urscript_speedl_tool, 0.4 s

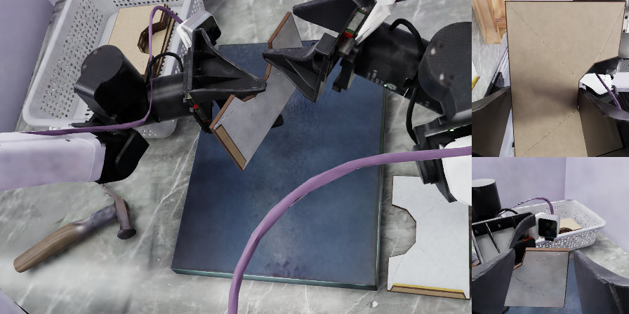R -76 442 394, -81 -27 52, 54 0 84, 62. L -124 510 357, 100 -1 4, -1 -100 4, 67. Camera 717, -26 84 47, 95 30 0

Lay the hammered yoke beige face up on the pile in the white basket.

speedl(in_tool([0.007, -0.003, -0.035, 0.03, -0.08, 0.00]), a=5) # right
rq_move(71) # right
speedl(in_tool([0.003, 0.005, -0.004, 0.00, 0.00, 0.02]), a=5) # left
rq_move(176) # left
